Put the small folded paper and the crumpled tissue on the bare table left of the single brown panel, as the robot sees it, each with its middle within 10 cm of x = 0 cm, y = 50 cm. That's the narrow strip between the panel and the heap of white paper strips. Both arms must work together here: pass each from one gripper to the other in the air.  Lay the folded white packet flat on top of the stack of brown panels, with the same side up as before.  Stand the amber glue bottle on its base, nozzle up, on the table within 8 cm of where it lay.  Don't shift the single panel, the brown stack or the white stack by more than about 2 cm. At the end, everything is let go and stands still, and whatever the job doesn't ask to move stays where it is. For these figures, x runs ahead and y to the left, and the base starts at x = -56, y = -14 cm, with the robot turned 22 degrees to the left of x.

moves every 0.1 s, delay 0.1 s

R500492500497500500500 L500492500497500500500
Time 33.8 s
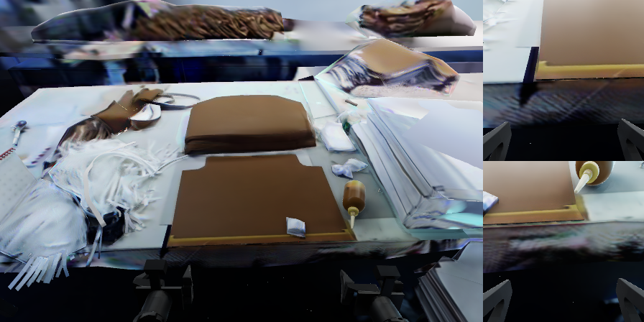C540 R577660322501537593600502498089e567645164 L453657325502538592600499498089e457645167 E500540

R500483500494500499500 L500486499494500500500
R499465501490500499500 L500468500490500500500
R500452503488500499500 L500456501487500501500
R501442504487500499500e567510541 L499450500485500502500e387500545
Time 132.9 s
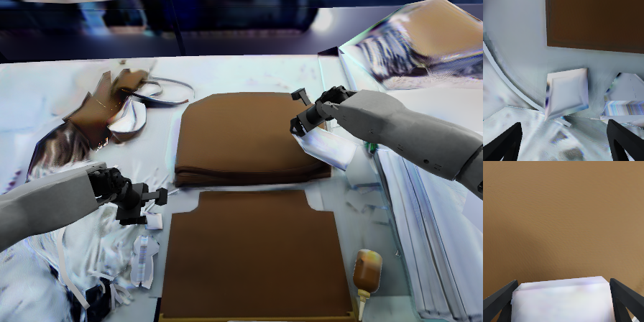C558 R552671393472590534579501561077e627597287 L427683316510599502510500400070e365576238 E500558

R464495499501485500500e486477522
R471493502501487500500
R467485508503488501500
R463489505503486501500
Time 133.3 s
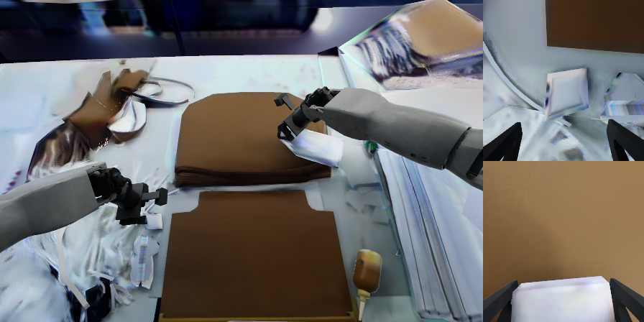C558 R539671391465590528565502576077e621592294 L427683316510599502510500400070e365576238 E500558

R470496501501488500500
R466497499501487500500
R464498498501485500500
R470496502501488500500
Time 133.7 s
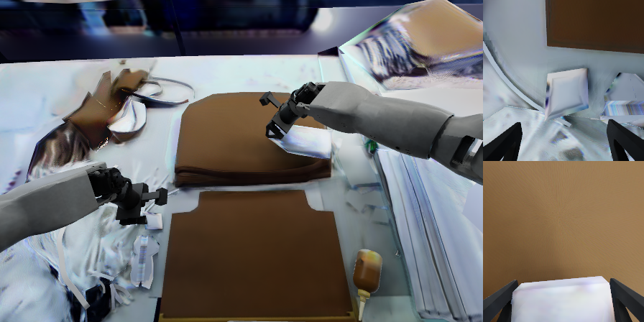C558 R527673389462590521549501587077e614589300 L427683316510599502510500400070e365576238 E500558

R466493502501487501500
R463494501501485500500e472504509
R471496501502488500500e476508505
R471503498501489501500
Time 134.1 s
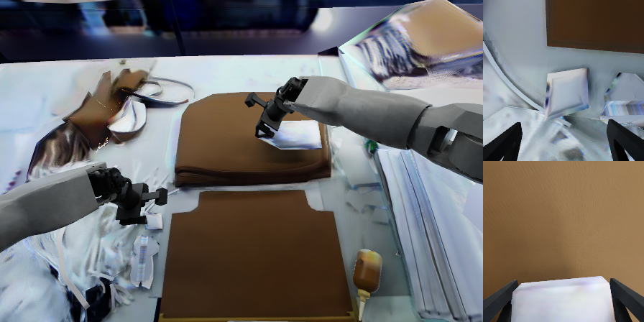C558 R515668392458589516533499594077e605588304 L427683316510599502510500400070e365576238 E500558

R477514492499487500500
R489511499500492499500e483510500
R489507501e487515496
R492510501
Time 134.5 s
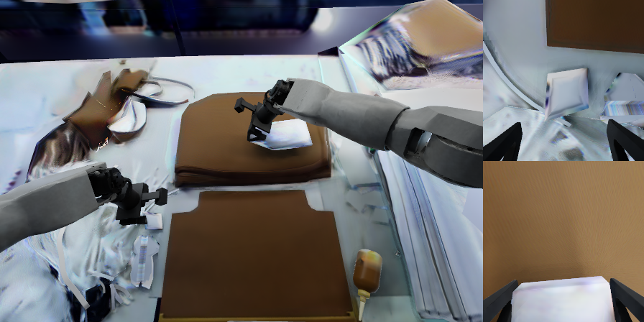C558 R508672391455589511522499598077e598591304 L427683316510599502510500400070e365576238 E500558

R496519496
R496516495
R496510496
R497507499e494511495
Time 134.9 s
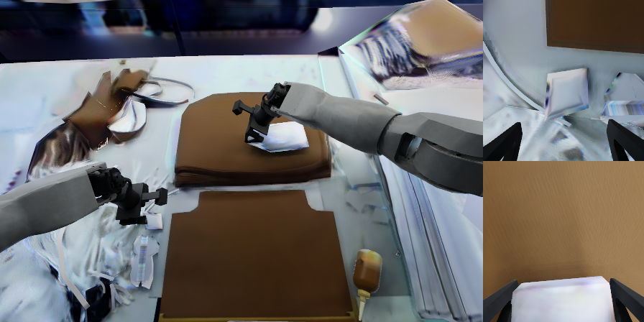C558 R508678389456589509522501597077e596594304 L427683316510599502510500400070e365576238 E500558

R499507500e494512495
R498508500
R499513495
R497510496
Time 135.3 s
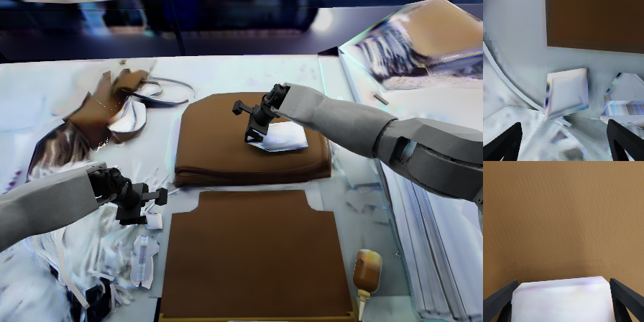C558 R508680391456589511523499597077e594597303 L427683316510599501510500400070e365576238 E500558

R498504498
R498501499
R498501499
R498501499
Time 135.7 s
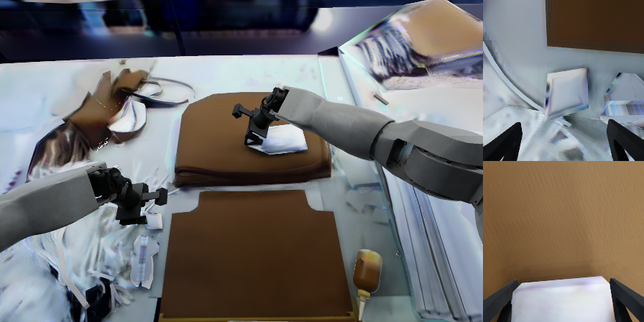C558 R508682390456589510522500597076e593598302 L427683316510599501510500400070e365576238 E500558

R498501499
R498500498
R498500499
hold
R499501499500500499514
R499503497500500499514
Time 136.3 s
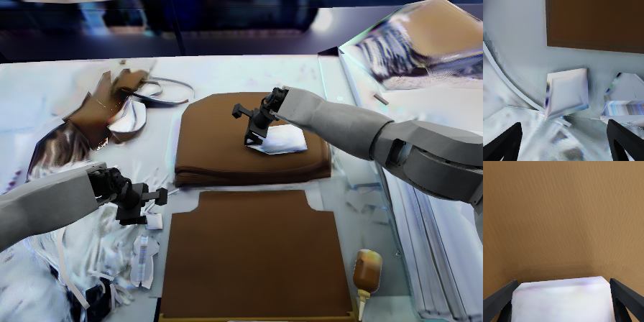C558 R507682390456589510522500598079e593598302 L427683316510599501510500400070e365576238 E500558

R500502498499501499511
hold
R502489501500499499500
R502478501501496498500
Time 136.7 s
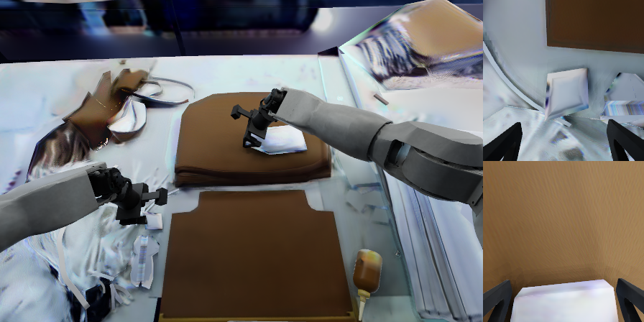C558 R506682389456589510522500597089e594597302 L427683316510599501510500400070e364576238 E500558

R509463493501492497500
R516449490502489497500e534476503
R528460486503490497500e541482496
R533482482503492497500
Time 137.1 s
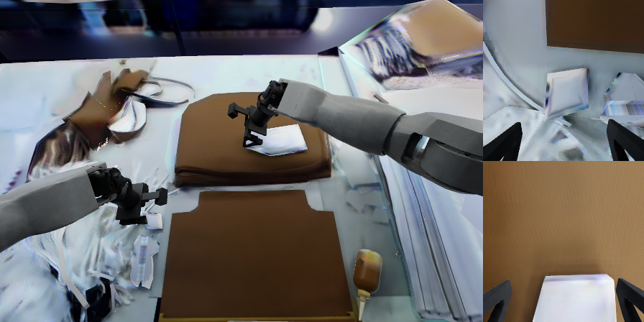C558 R507667383457590504506498600089e602593302 L427683316510599501510500400070e365576238 E500558

R536498474502492495500
R525504479500495496500
R521498481501495498500e524500489
R521496480502493499500e526501486
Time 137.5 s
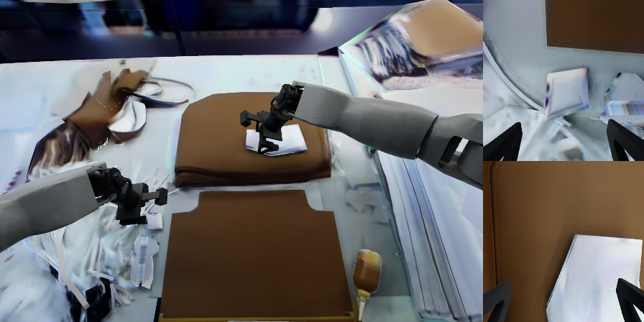C558 R517669374462593502498497600089e614590299 L427683316510599501510500400070e365576238 E500558

R525498471501492499500
R525505479500496497500
R526505480500496497500
R525501477501493497500
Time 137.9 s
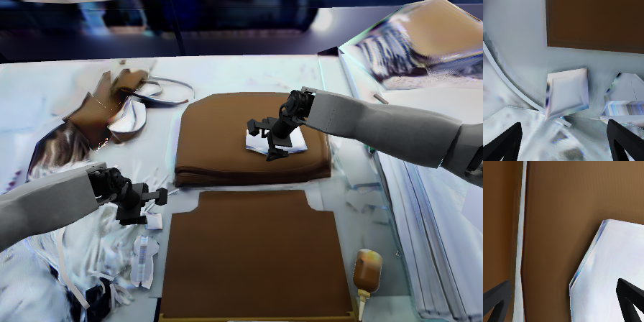C558 R524670364464593500489496599089e623590294 L427683316510599501510500400070e365576238 E500558

R524498470501491498500e528500481
R522499482501495498500e521504484
R522501482501496499500
R525504475501494497500
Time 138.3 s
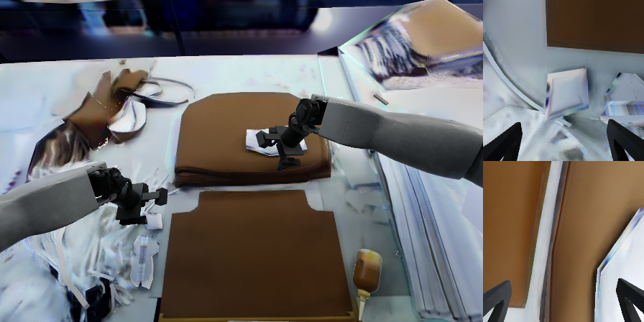C558 R530668356466594498479494598089e631590289 L427683316510599501510500400070e364576238 E500558

R526502468501492497500
R522500481501495498500e519501483
R523498483501496498500e519502482
R524501477501494498500
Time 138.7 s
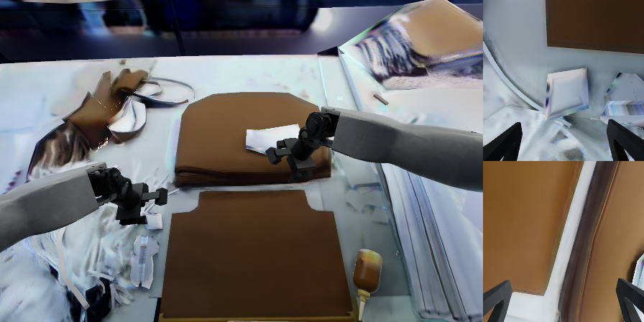C558 R537669346468595496470494595089e637589284 L427683316510599501510500400070e365576238 E500558

R526504466500492497500
R523503478500495497500
R522500482501496498500e518500481
R523498478502494498500e519501477
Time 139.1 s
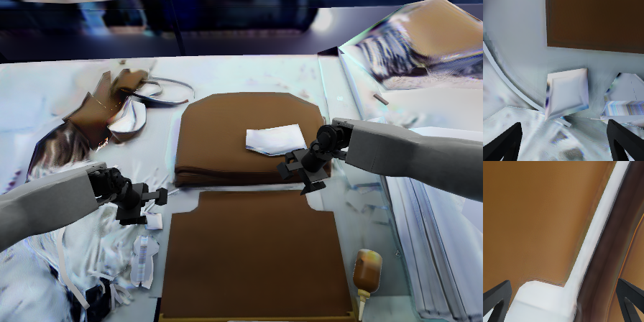C558 R545671336472596494460494591089e645588277 L427683316510599501510500400070e365576238 E500558

R525501468501492498500
R524506474499495497500
R523503479500496498500
R522499478502494498500
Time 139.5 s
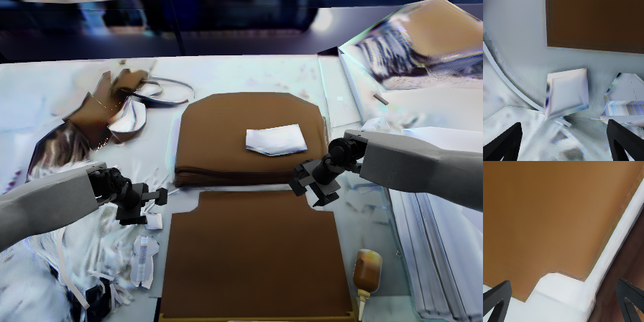C558 R552672325475596492452495587089e651588269 L427683316510599501510500400070e365576238 E500558

R525499471502492498500e520496473
R522500481501495497500e515500478
R522503477499496497500
R523503473500494498500
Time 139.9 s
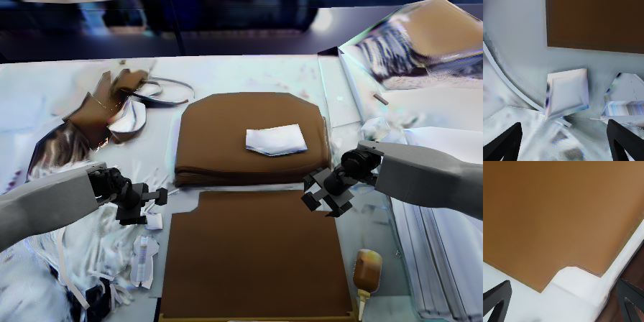C558 R558672318477597492444493583089e656587262 L427683316510599501510500400070e365576238 E500558

R525500469501492498500
R523501480501496497500
R522501480501495497500e513496477
R522500476501493498500e514496474
